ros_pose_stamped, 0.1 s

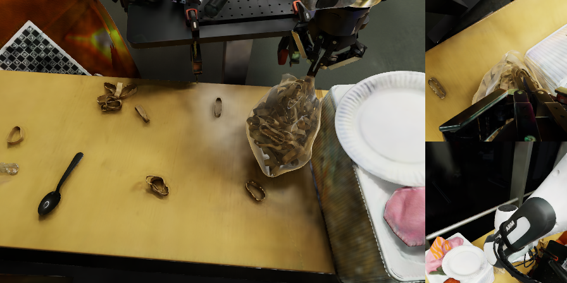R 490 116 176, 0 2 -100, 58 81 1, 6. Camera 853 -121 596, -46 4 -89, 8 100 1
pose: {position: {x: 0.4899, y: 0.1164, z: 0.1758}, orientation: {x: -0.307, y: -0.952, z: -0.008, w: 0.002}}
gripper: {position: 0.0057}

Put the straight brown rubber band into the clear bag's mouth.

pose: {position: {x: 0.4972, y: 0.1125, z: 0.1560}, orientation: {x: -0.306, y: -0.952, z: 0.002, w: 0.000}}
gripper: {position: 0.0000}
